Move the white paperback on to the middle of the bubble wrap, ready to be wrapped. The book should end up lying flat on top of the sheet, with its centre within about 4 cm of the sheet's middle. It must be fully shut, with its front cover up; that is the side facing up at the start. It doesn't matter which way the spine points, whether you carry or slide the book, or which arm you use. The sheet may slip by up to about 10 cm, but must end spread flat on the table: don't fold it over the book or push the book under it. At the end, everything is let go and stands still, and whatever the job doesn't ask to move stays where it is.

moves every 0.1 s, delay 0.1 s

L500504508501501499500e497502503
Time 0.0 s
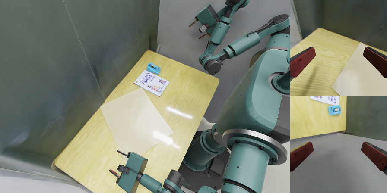C559 R568660458452582532433442546086e572655396 L457709287420536548538469587086e581701224

R502502501 L501515529502504495500e489507513
R502502501 L504524558505508491500e480512526
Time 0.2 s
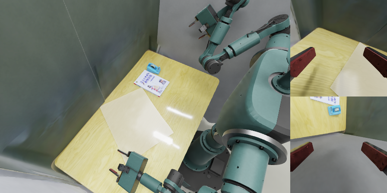C559 R568660458452582532433442546086e572655396 L457709288420536549539468587086e580702224

L509528585507512488500e471514537
L518524609507517486500e462513546
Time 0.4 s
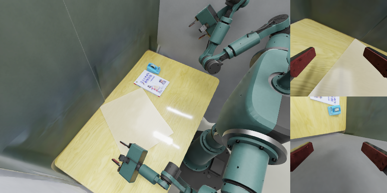C559 R568660458451581532433442546086e572655396 L459716305428540557542460581086e575705232

L527512624507522487500e456510554
L538500629505525488500e453503558
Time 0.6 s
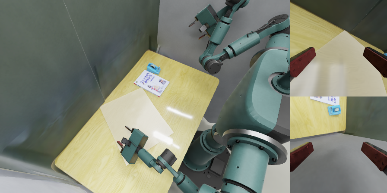C559 R568660458451581532433442546086e572655396 L463720323438543565546453575086e569707239

L548489624502526491500e452496558
L554480612500526495500e455490555
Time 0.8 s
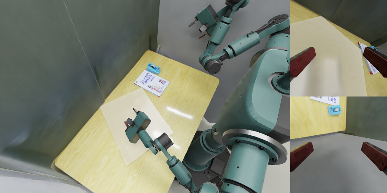C559 R568660458451581532433442546086e572655396 L474720358461546580557444560086e557708254

L554479592498525497500e460485550
L548481569497521499500e467483542
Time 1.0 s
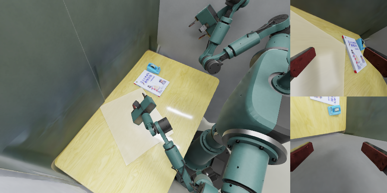C559 R568660458451581532433442546086e572655396 L487716381479548586565442548086e548705266

L537485546497515500500e476485530
L520491525497509501500e485490518
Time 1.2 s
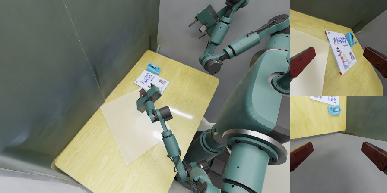C559 R568660458451581532433442546086e572655396 L498712394492549587571442539086e542702274

L505498508499503501500e494496507
hold
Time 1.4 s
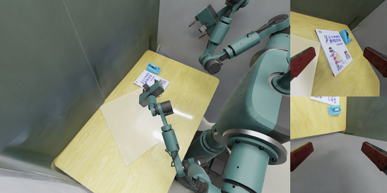C559 R568660458451581532433442546086e572655396 L501710399497551586573443537086e539700277

L498502499
L498502499
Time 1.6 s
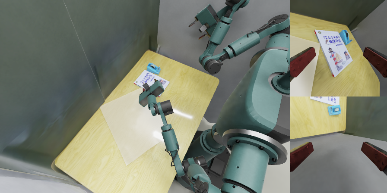C559 R568660458451581532433442546086e572655396 L501710399497550586574443536086e539700277

L498503499
L499502499
hold
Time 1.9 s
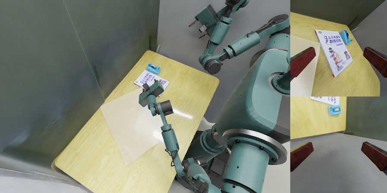C559 R568660458451581532433442546086e572655396 L501710399496551586574443536086e539700277

hold
R498499501501499500500e500501500
R492497505504496498500e501503502
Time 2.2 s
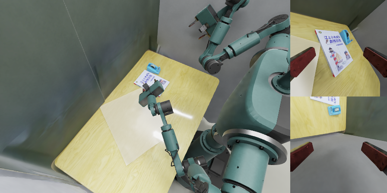C559 R568660458451581532433442546086e572655396 L501710399496551586574443536086e539700277

R484495510507492496500e502506506
R476493513510488495500e503509509
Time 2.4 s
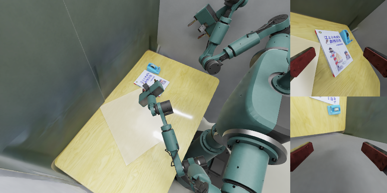C559 R565659460452581533430442541086e572656397 L501710399496551586574443536086e539700277

R469493513513483494500e504512510
R460495511514479492500e505514512
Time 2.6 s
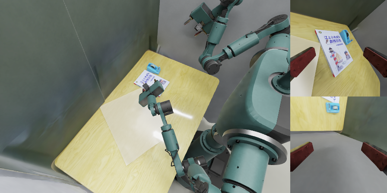C559 R561658462451581534426442532086e573657398 L501710399496551586574443536086e539700277

R453500507514477491500e507517514
R448507501513475490500e508519514
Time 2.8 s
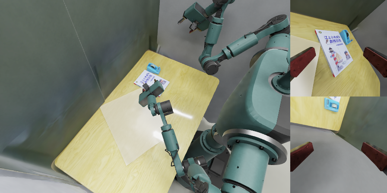C559 R550657465450579535417444508086e574661402 L501710399496551586574443536086e539700277

R445516494512472489500e509519515
R446527486510471488500e511520515
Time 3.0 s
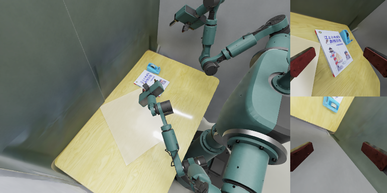C559 R541658465450580534414449492086e576664404 L501710399496551586574443536086e539700277

R448538477506470487500e512520516
R455548471503470487500e513519516
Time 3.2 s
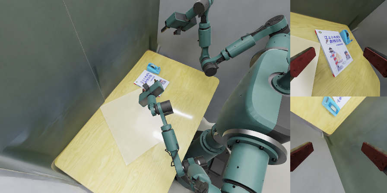C559 R526665460450582527416461464086e579669408 L501710399496551586574443536086e539700277

R464557466500472487500e514519514
R475563462497474486500e514518514
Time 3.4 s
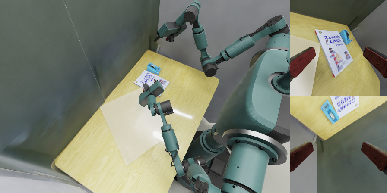C559 R517676454454587518422470445086e581673412 L501710399496551586574443536086e539700277

R485566461495476486500e514516513
R495564462493480487500e514515511
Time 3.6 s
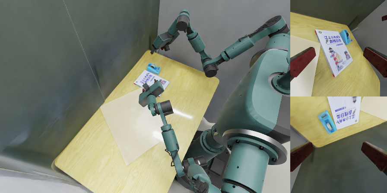C559 R512690445461592507432476431086e584677415 L501710399496551586574443536086e539700277

R502559465493483488500e513513510
R508552469493486490500e512511509
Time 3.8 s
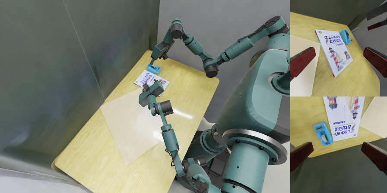C559 R511704437469595497440478423086e587680417 L501710399496551586574443536086e539700277

R510542475493490492500e510509507
R509531482495493493500e506505505
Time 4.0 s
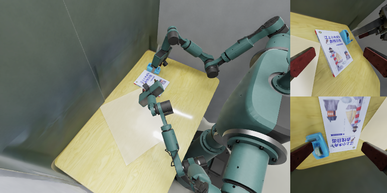C559 R513714431477597489446478419086e590683419 L501710399496551586574443536086e539700277

R506517490497496496500e503503503
R503506497e501501501
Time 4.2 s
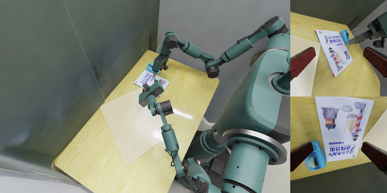C559 R515720428482597485449478417086e591684420 L501710399496551586574443536086e539700277

hold
hold
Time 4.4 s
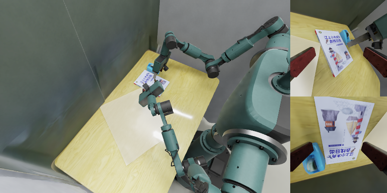C559 R515721427482597484449478417086e591684420 L501710399496551586574443536086e539700277

hold
hold
R501503502500500500476 L500505504496501495460
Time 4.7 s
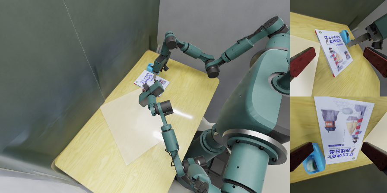C559 R515721427482597484449478417086e591684420 L501710399496551586574443536086e539700278

R502506504500500500476 L501509508493501490460
R502505503500500500489 L501506507495501492473
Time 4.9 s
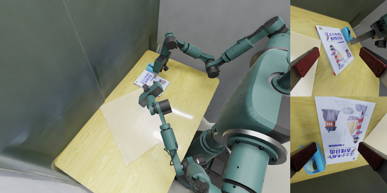C559 R516722428482597485450478417069e591684420 L501713399500555584571441539062e537699279

R502505502 L500505506495501494491
R502506503 L500510506494501492500
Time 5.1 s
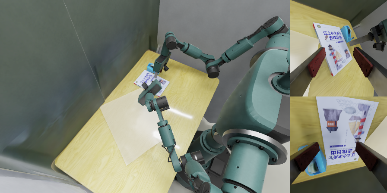C559 R516723428482597485450478417064e592685420 L501714401504558582568439540047e535697282

R502507503 L501511506494501491500
R502507503 L500510505495501492500
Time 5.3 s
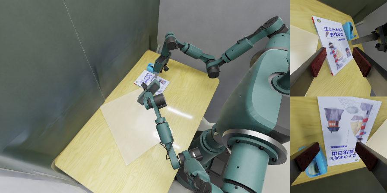C559 R516724429482597485450478417063e593685420 L502716402507560579565437542045e533695284

R502508502 L500510504495501493500
R501507501 L500510503495501494500
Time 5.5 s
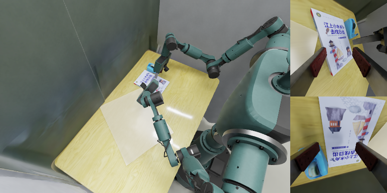C559 R517725429482597485450477417063e593686421 L502719403512563577561435544045e531693287

R501506501 L500508503496501495500
R501506501 L500507503496500495500
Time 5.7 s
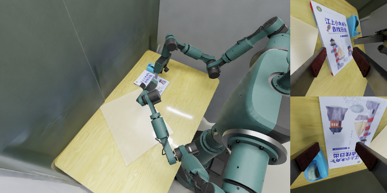C559 R517727430482597484450477417063e594687421 L502722404516566573558434547045e528690289

R501506501 L501507502497500495500
R500506501500501500500 L501507501497501495500
